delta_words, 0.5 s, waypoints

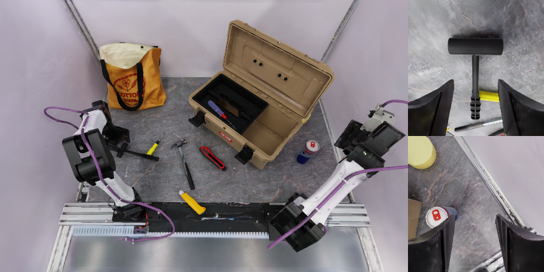R 490 705 358, 43 59 69, 85 1 -53, 56. L -387 893 448, -11 99 2, 30 2 95, 56. Camera 954, -2 87 49, 100 3 0

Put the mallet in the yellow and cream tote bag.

R right 0 tipaway 0 open 1 L left 1 down 46 near 1 tipaway 0 open 1
